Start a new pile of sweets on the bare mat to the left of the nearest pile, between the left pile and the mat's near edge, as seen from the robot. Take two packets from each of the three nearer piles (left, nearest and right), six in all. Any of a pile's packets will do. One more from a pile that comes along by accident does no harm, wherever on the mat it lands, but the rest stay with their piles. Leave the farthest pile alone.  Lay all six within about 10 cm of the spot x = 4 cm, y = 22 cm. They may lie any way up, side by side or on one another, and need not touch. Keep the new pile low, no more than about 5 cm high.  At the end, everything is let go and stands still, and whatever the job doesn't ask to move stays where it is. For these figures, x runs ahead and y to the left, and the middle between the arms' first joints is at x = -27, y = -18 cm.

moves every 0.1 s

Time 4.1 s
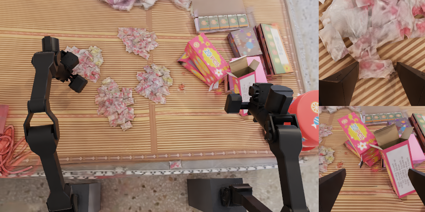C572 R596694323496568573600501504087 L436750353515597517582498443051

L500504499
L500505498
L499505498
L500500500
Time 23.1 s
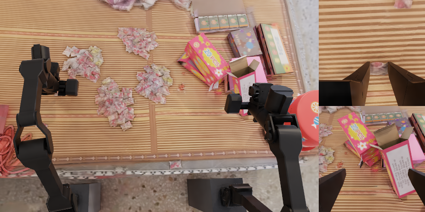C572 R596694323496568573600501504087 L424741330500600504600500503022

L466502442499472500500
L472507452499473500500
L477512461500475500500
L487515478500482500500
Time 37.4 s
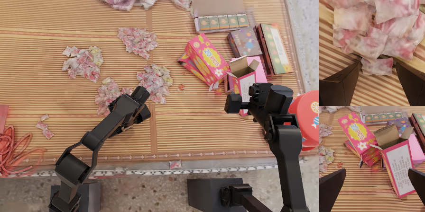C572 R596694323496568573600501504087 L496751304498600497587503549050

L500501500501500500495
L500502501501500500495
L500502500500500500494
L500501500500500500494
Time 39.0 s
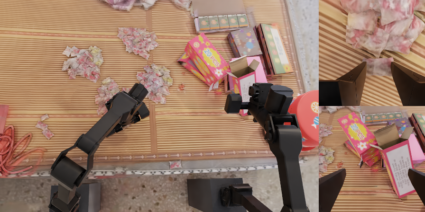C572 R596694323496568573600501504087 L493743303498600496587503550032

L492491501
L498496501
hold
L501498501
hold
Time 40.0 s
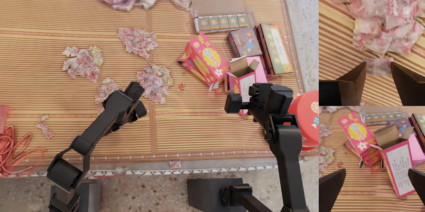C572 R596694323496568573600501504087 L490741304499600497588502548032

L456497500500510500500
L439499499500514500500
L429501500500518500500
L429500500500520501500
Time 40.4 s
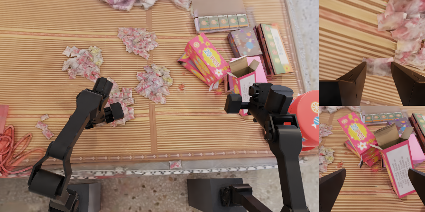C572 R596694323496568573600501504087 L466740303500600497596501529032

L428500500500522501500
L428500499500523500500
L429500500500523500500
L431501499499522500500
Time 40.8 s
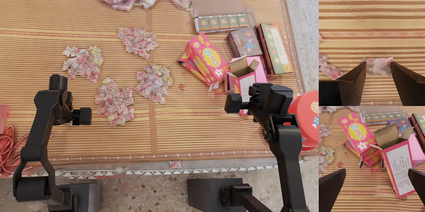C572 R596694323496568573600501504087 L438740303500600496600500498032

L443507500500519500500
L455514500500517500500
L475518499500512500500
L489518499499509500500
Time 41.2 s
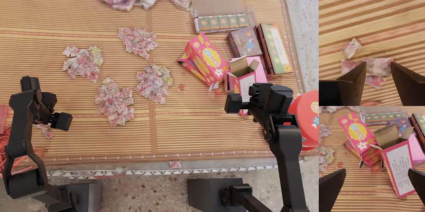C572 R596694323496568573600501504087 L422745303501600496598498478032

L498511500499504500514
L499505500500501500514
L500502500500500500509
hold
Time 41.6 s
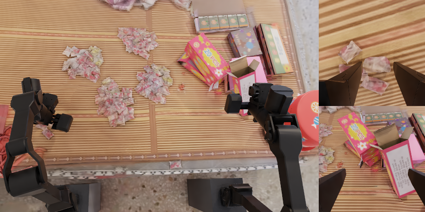C572 R596694323496568573600501504087 L422747303501600495597498476044

hold
hold
hold
L503489502501502499500
L506477503502503499500
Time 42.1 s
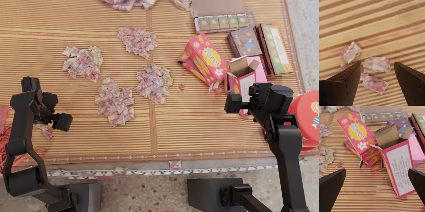C572 R596694323496568573600501504087 L422745304501600496597498475046

L527471514503506499500
L547473522503509497500
L561483531505512496495
L564494531506513496495
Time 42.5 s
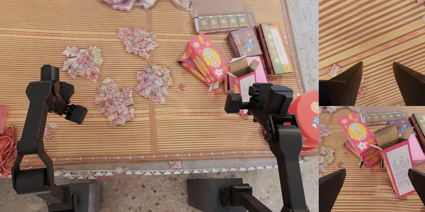C572 R596694323496568573600501504087 L441736313505600501592496462040

L566500532506515495500
L566500532507516495500
L565500532507517495494
L566500533507517495495
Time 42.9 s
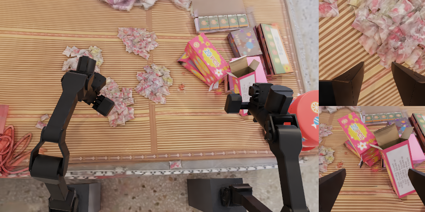C572 R596694323496568573600501504087 L467737326512599509581495442035

L567500533507517494494
L566500533507517495500
L565500532507516495500
L564500531507515495500
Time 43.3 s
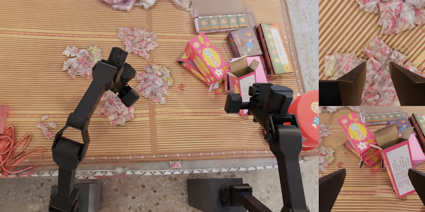C572 R596694323496568573600501504087 L493738340522596514566496425031

L552509525505512496500
L541516520504511497500
L523519512503507498500
L510518505502505499500
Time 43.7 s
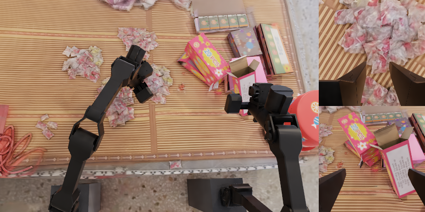C572 R596694323496568573600501504087 L507744347528595516555498417031

L502511501
L500504500
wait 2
L500502499500502500500
L501502498500503500500
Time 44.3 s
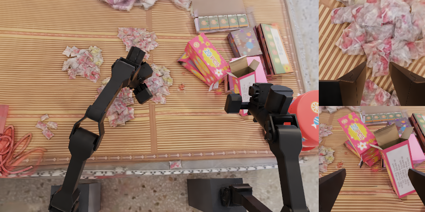C572 R596694323496568573600501504087 L507746347529595515553498415031

L500504497500504500500
L501505497500505500500
L500503498500503500500
L499503499
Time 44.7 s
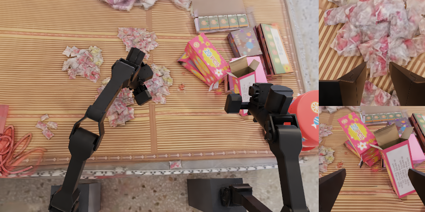C572 R596694323496568573600501504087 L507747346530594514548498412031

L500505500
L500506500
L499505500
L499505500
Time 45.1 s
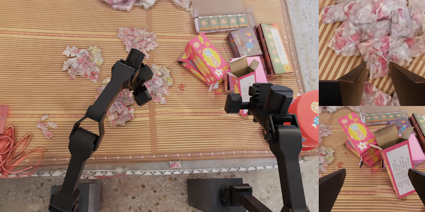C572 R596694323496568573600501504087 L507749346530594514549498413031

L499505500
L499505500
L499506500
L499505500
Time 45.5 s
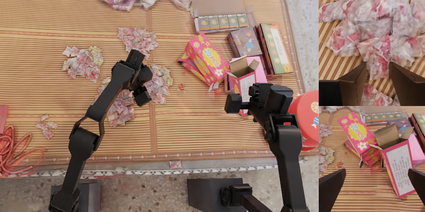C572 R596694323496568573600501504087 L507750346530594515549498413031

L499505500
L498507499
L500500500
L500500500500500500500
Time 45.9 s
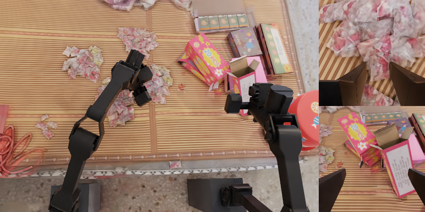C572 R596694323496568573600501504087 L507750346530594515549498413031

hold
L499502499
L500502500500500500495
L499504500500500500495
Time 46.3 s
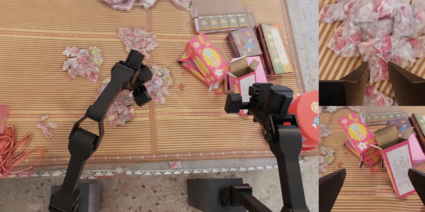C572 R596694323496568573600501504087 L507750346530594516549499413025

L499503499500500500494
L499503499499500501494
L500502499499500500495
L500502500500500500494
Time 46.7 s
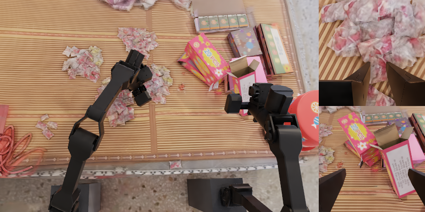C572 R596694323496568573600501504087 L507750346530594516549499413020

L500500499500500500495
L500499499499500500495
L500494500500500500507
L501490500
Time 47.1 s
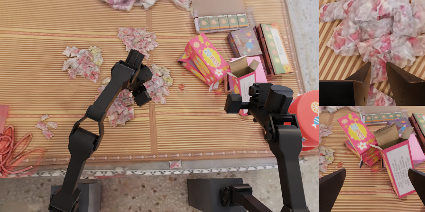C572 R596694323496568573600501504087 L507750346530594515549498413019

L498484499
L496480498
L491482497
L488485496
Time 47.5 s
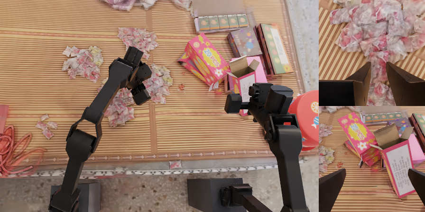C572 R596694323496568573600501504087 L505743345530594515549498413019

L492492497
L498496499
hold
hold
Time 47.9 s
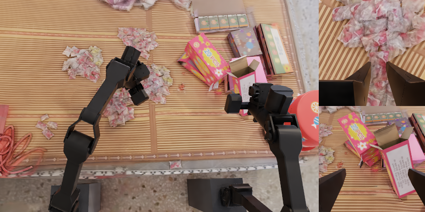C572 R596694323496568573600501504087 L504742344530594515549498413019

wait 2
L492496498500498500500
L484494494499497500500
L465495488500494500500
L450498482500491500500
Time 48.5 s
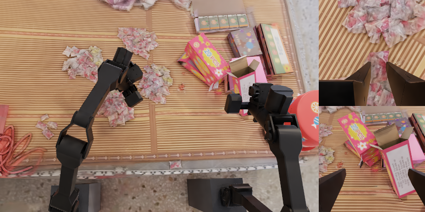C572 R596694323496568573600501504087 L494740340529594517554498416019

L440500478500487500500
L438500478500486500500
L438500478500484500500
L437500478500482501500
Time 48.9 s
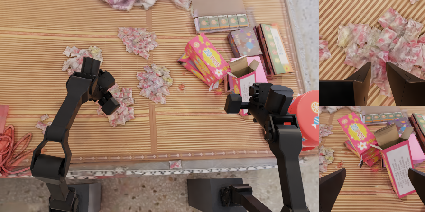C572 R596694323496568573600501504087 L470739331525594522570498429019

L437499478500481500500
L437499478500482500500
L437500477499482500500
L438499477500482500500
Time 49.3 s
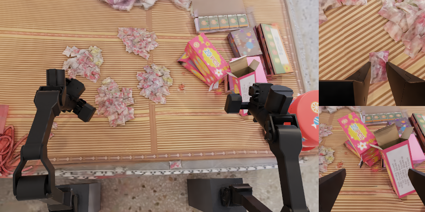C572 R596694323496568573600501504087 L445739321519594527586498449019

L440503478500483500500
L442505479500485500500
L456514484500487501500
L468520489500489501500
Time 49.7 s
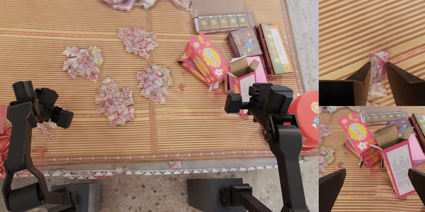C572 R596694323496568573600501504087 L426742314512594531594498467019

L484520495500493500500
L492517497500495500500
L499510500500498500514
L499505500500499500514
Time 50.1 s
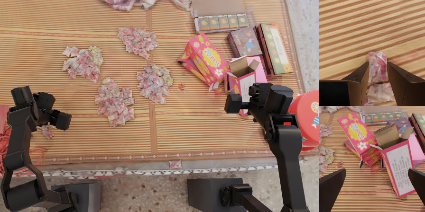C572 R596694323496568573600501504087 L423748312511594531596498473030

L499501500500500500509
hold
hold
hold
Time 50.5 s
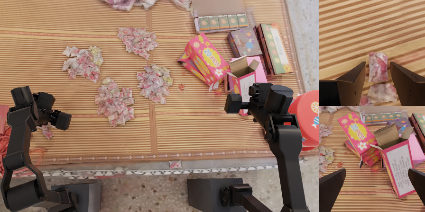C572 R596694323496568573600501504087 L423748313511594532596498473033

hold
L503490502
L505481502500502500500
L523473512502505499500
L539471521502507499500
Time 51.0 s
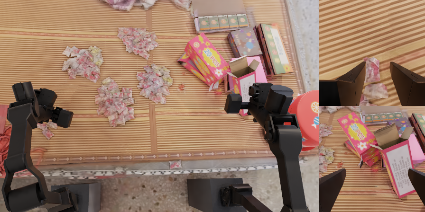C572 R596694323496568573600501504087 L428741316513594532595498469033

L554480528503510498500
L558491530503511498500
L560499530503512497500
L561499531504513497500
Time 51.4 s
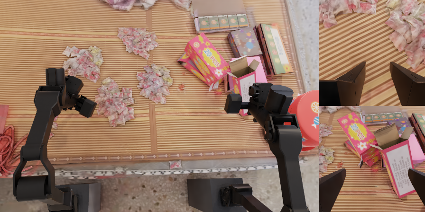C572 R596694323496568573600501504087 L451738328520592533589497454033

L560499531505514497500
L560499531504515497500
L561499531504516497500
L561499531505515496500
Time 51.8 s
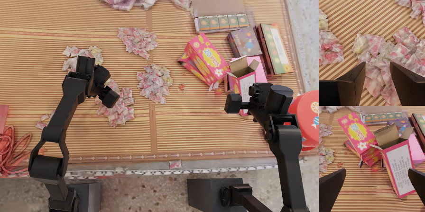C572 R596694323496568573600501504087 L475738340531589533577496436033

L560500530504515497500
L560499531504514497500
L559500530504513497500
L558501528503512497500
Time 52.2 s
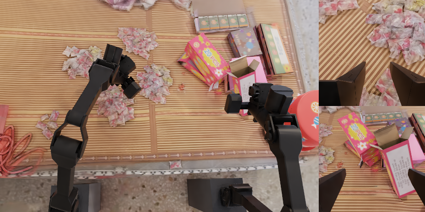C572 R596694323496568573600501504087 L498739353541586530564497423033

L546507523503510498500
L535513518503509498500
L518517510502506499500
L509515505501504499500
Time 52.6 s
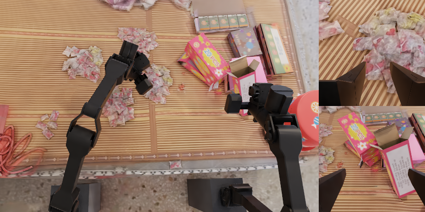C572 R596694323496568573600501504087 L510745359546584528555498416033

L502509501
L501503500
L500500500
hold
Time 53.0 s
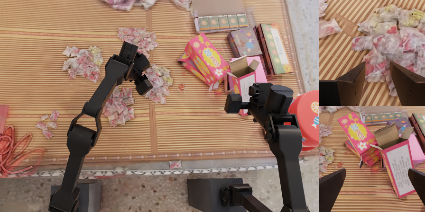C572 R596694323496568573600501504087 L510747359547584527554497416033

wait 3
L500501500
L499503501
L499505500
L500504500
L501505499
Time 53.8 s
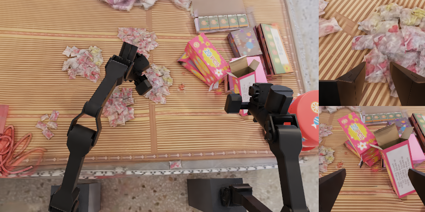C572 R596694323496568573600501504087 L510748359547584528554498416033

L500505500
L500506499
L500505499
L500505500
